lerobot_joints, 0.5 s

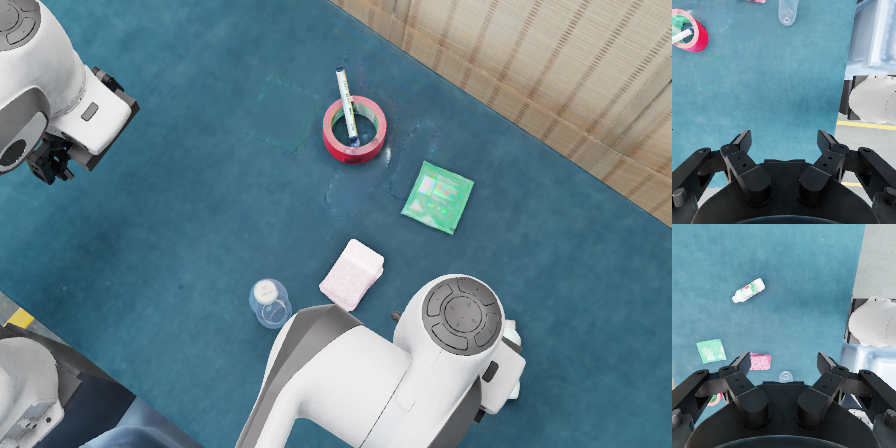R joints 1 -40 1 -153 1 112 46, 326 -237 305, -3 1 -100, -100 -1 3, 85. L joints 1 -40 -1 -153 1 112 46, 328 257 307, -3 2 -100, -100 0 3, 85. Camera 184 -212 1374, 21 14 -97, 55 -84 0
{"right_j1.pos": 0.7, "right_j2.pos": -39.7, "right_j3.pos": 1.0, "right_j4.pos": -153.3, "right_j5.pos": 1.0, "right_j6.pos": 111.7, "right_j7.pos": 46.0, "right_grip.pos": 100, "left_j1.pos": 1.1, "left_j2.pos": -39.9, "left_j3.pos": -0.8, "left_j4.pos": -153.0, "left_j5.pos": 0.5, "left_j6.pos": 111.7, "left_j7.pos": 45.5, "left_grip.pos": 100}

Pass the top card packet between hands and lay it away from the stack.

{"right_j1.pos": 4.6, "right_j2.pos": -32.2, "right_j3.pos": 0.9, "right_j4.pos": -150.9, "right_j5.pos": 0.7, "right_j6.pos": 117.1, "right_j7.pos": 36.2, "right_grip.pos": 100, "left_j1.pos": 1.1, "left_j2.pos": -39.9, "left_j3.pos": -0.8, "left_j4.pos": -153.0, "left_j5.pos": 0.5, "left_j6.pos": 111.7, "left_j7.pos": 45.5, "left_grip.pos": 100}
